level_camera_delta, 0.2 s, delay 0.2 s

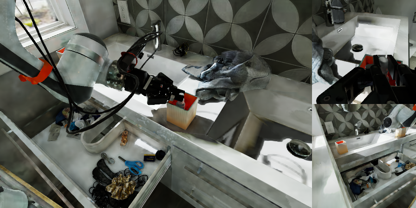R 54 336 370, 94 22 -27, -27 0 -96, 15. Camera 444, -4 71 71, 100 5 0

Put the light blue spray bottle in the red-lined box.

R503502505500499499485
